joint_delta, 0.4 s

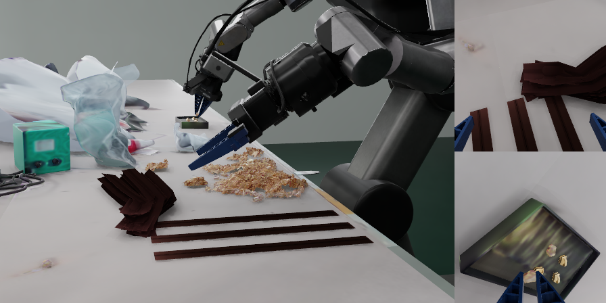R joints -5 -75 26 -66 120 -39 45, 279 -678 52, 22 -36 -90, 66 -63 41, 10. L joints 0 10 25 -107 -134 -61 -48, 434 323 126, 78 -20 -59, -26 -97 -1, 101. Camera 564 1131 311, -20 -96 -21, -98 21 0

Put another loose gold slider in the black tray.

R487521508525507508489512
